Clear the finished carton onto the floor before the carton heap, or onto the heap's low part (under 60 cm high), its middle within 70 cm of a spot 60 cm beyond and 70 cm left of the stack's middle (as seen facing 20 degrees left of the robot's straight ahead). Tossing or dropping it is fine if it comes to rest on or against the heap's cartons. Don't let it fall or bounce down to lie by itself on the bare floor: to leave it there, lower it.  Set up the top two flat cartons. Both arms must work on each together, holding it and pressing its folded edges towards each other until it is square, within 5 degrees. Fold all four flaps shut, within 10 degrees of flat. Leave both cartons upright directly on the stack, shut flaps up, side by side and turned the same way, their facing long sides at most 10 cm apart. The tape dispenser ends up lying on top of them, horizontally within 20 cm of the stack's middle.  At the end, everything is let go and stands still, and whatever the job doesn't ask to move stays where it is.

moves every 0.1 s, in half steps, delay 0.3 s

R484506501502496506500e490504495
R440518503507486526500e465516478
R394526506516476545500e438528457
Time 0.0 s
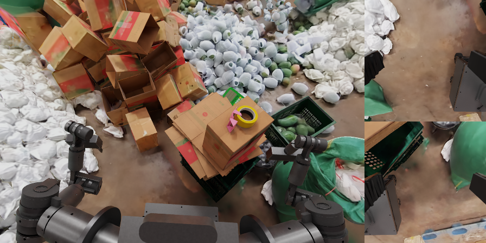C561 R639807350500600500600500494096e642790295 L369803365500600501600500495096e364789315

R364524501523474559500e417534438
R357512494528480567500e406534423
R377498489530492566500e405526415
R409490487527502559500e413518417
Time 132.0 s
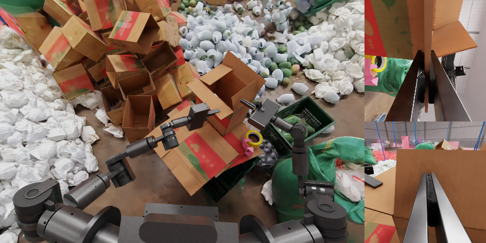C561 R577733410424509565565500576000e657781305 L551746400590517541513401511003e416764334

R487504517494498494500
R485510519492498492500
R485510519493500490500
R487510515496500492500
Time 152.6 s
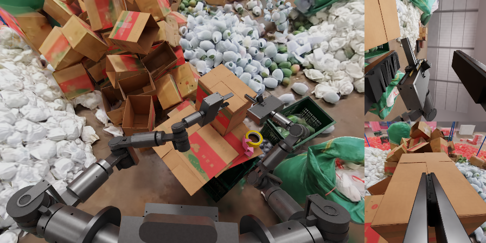C561 R585732416446527580583500556000e597775316 L558711395579516559513401509060e426737345

L498512498498500500500e500510496
L496524494494502502500e498518492
L493536490492504504500e495528490
L491548486490506505500e493538486
L489558485488510505500e491546482
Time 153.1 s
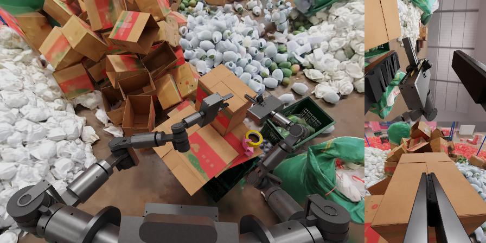C561 R585732416446527580583500556000e597775316 L558713395579517558514402511060e426739344

L487566481488512505500e489552479
L483572477486512505500e486556473
L479578473484512505500e486560469
L474580469486514505500e482564463
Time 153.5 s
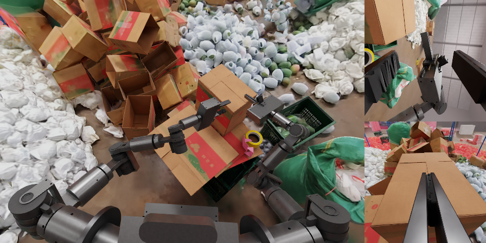C561 R585732416446527580583500556000e597775316 L556725391583525551519403517060e424748340

L472582465486516503500e480568457
L468582462484518501500e477570449
L462582460486518499500e475572443
L456580458488516495500e471572438
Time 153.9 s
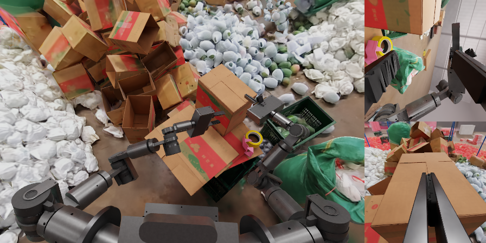C561 R585732416446527580583500556000e597775316 L549745383587533535525407525060e419764330

L450578457490516495500e468570432
L446576457492516492500e468566428
L440572459491514488500e466564422
L434568462493512488500e463558418
